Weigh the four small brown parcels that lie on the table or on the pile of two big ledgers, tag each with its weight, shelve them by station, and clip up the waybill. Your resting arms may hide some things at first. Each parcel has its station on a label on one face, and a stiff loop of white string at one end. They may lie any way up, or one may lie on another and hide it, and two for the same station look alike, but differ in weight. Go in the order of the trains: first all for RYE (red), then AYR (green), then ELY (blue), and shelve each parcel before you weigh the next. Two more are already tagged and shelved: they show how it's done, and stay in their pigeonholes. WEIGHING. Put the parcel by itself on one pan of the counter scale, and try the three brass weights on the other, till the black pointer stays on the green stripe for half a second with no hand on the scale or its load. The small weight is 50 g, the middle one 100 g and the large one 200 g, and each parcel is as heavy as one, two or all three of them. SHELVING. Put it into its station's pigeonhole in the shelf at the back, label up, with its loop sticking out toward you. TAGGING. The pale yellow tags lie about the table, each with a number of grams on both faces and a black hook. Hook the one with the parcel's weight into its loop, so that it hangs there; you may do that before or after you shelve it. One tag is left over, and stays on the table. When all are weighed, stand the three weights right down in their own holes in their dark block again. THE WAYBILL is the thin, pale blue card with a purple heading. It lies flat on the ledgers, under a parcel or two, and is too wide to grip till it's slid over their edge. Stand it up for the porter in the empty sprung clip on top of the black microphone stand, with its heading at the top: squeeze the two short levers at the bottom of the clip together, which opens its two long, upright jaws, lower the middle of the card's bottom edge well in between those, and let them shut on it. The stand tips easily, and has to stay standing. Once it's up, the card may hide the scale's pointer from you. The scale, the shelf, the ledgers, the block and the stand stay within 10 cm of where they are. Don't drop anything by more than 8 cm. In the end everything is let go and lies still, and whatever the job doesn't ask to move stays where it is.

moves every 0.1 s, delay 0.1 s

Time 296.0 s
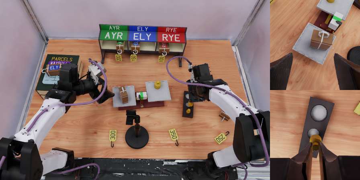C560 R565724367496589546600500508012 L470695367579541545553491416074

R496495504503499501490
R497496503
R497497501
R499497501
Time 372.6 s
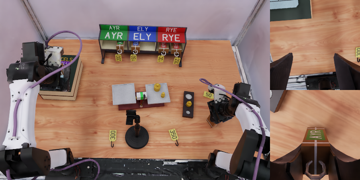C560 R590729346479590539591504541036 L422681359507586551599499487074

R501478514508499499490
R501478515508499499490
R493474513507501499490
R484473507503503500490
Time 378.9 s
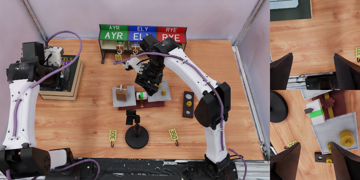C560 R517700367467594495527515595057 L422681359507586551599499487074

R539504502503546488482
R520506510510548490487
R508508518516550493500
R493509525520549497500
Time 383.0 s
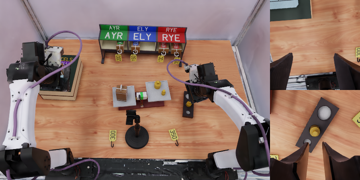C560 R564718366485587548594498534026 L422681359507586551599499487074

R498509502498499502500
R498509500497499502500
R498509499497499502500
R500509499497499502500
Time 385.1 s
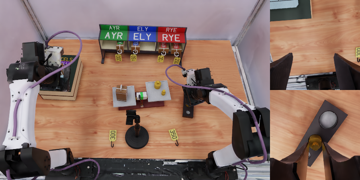C560 R564730367482587545593501536026 L422681359507586551599499487074

R500499501501500500473
R500499501501501500484
R500499500500500500488
R500499500500500500488
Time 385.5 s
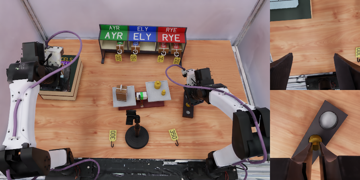C560 R563730367482587545593501536012 L422681359507586551599499487074

R501499500500501500488
R499491503501500500490
R499482506
R499475504
R500468503
R500472502
R500477502
R496477499499501500490
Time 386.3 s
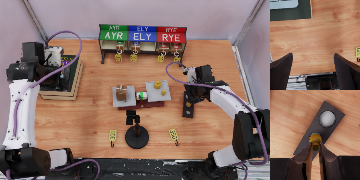C560 R563726368482588545593501536012 L422681359507586551599499487074

R491473496497502499490
R482460497498503499490
R473452497498503499490
R463443498499504499490
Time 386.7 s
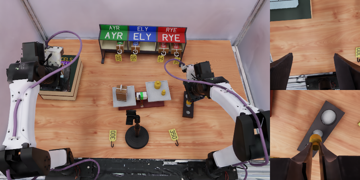C560 R561720367483589543593500536012 L422681359507586551599499487074

R458438500499505499490
R449441503500506499490
R443450505499506500490
R438473505498506500490
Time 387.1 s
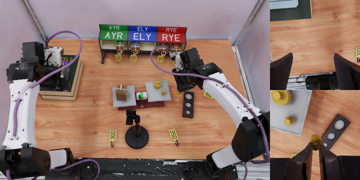C560 R544701371481586547593500538012 L422681359507586551599499487074

R434489506499506500490
R443506505499506500490
R451515506500505501490
R473518504501505500490
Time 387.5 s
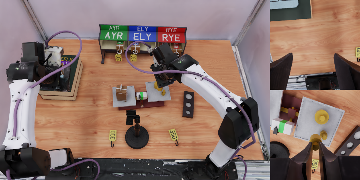C560 R523700372481587544592501539012 L422681359507586551599499487074

R487515505502505500490
R494505506503505501490
R498503504502504500490
R498500503502503500490
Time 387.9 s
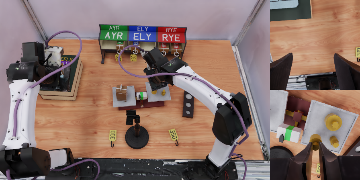C560 R519705372482588544593501538012 L422681359507586551599499487074

R498500502502503500490
R498500502502503500490
R499500501501503500490
hold
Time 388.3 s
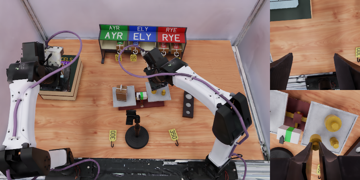C560 R519705373482587545593501537012 L422681359507586551599499487074

hold
hold
hold
hold
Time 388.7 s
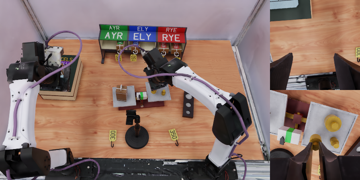C560 R519705373483587546594500535012 L422681359507586551599499487074

hold
R499507501499500499490
R498514502
R498517503498500498490
R499517501
R500514500
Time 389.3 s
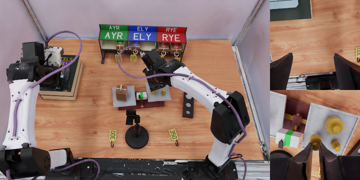C560 R518708374484588545594500535012 L422681359507586551599499487074

R501512498
R501508498
R501504499
hold
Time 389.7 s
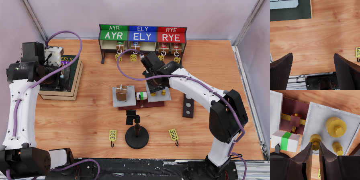C560 R518712373485589544594499535012 L422681359507586551599499487074

hold
R501500499499500499514
R501500499499500499514
R501500499499500499513
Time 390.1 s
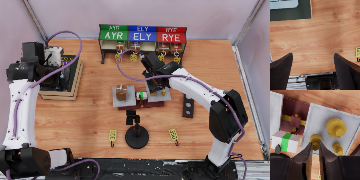C560 R518712374484588544594499535018 L422681359507586551599499487074

hold
hold
hold
hold
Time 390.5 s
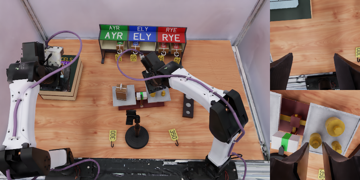C560 R518712374485588544594499535025 L422681359507586551599499487074

R504490493498500499500
R507480488497500498500
R503470493499500499500
R499462498502500501500
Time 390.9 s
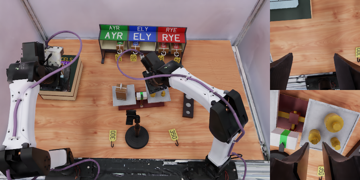C560 R519710372486590542594498535025 L422681359507586551599499487074

R499469500502500502500
R501481499
R504491496
R503493497
